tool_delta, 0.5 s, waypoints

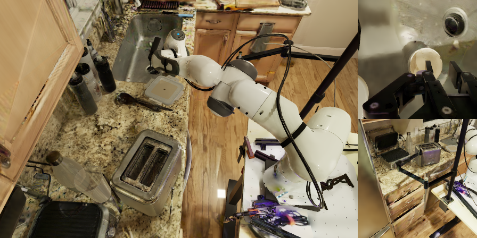R -96 929 1045, -28 88 38, 27 -30 91, 29. Camera 934, 0 82 57, 100 0 0

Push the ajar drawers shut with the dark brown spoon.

R504499501501501499501
